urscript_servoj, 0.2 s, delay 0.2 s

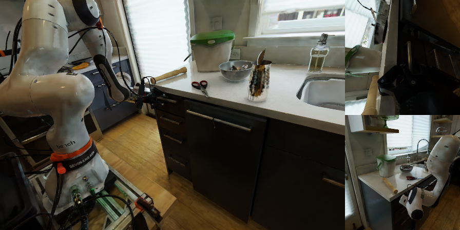R joints 43 37 -8 -122 -94 117 53, 575 138 -81, 71 -62 -33, -42 1 -91, 36. Camera -81 -571 368, 60 62 -50, 66 -74 -13
servoj([0.7441, 0.6490, -0.1474, -2.1351, -1.6353, 2.0427, 0.9221])
rq_move(153)

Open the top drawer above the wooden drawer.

servoj([0.7623, 0.6325, -0.1379, -2.1705, -1.6322, 2.0226, 0.9476])
rq_move(254)
